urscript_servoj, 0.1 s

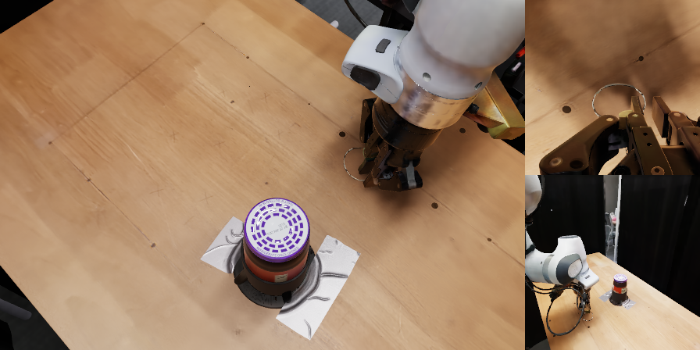R joints 6 24 4 -138 -32 168 68, 489 110 18, 12 -7 -99, 48 88 0, 17. Camera 796 236 597, -31 -34 -89, -74 67 0
servoj([0.1049, 0.4158, 0.0710, -2.4124, -0.5612, 2.9337, 1.1946])
rq_move(205)

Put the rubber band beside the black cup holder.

servoj([0.1118, 0.4252, 0.0643, -2.4064, -0.5665, 2.9390, 1.2023])
rq_move(206)
